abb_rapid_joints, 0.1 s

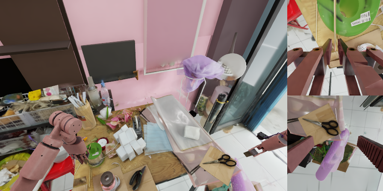R joints -102 63 144 -118 54 118 -30, 399 -524 191, 23 10 -97, 40 -92 0, 81. L joints -100 -112 105 -105 10 116 -26, 392 309 113, 0 -1 -100, -2 -100 1, 13. Torso joints 275. Base. Camera 57 0 823, 78 0 -63, 0 -100 0
T_ROB_R: MoveAbsJ [-102.1,63.3,143.5,-117.6,53.8,117.6,-30.2], vmax, fine, tool0;
T_ROB_R: g_MoveTo 80.5;
T_ROB_L: MoveAbsJ [-100.5,-111.8,104.5,-105.3,10.5,116.1,-26.0], vmax, fine, tool0;
T_ROB_L: g_MoveTo 12.8;
Set_torso [275.2];
Set_base [0.0,0.0,0.0];

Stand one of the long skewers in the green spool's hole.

T_ROB_R: g_MoveTo 81.4;
T_ROB_L: MoveAbsJ [-100.1,-111.8,104.6,-105.2,10.5,115.6,-26.0], vmax, fine, tool0;
T_ROB_L: g_MoveTo 1.5;
Set_base [-0.3,0.1,0.0];
